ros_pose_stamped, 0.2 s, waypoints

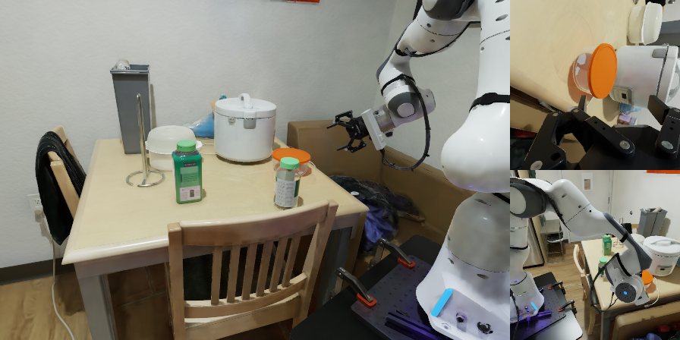R 562 -311 170, 76 36 -54, 49 23 84, 87. Camera -59 642 516, 67 -62 -41, -66 -75 6
pose: {position: {x: 0.5624, y: -0.3112, z: 0.1695}, orientation: {x: 0.471, y: 0.740, z: 0.406, w: 0.257}}
gripper: {position: 0.0873}

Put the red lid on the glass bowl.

finished: true
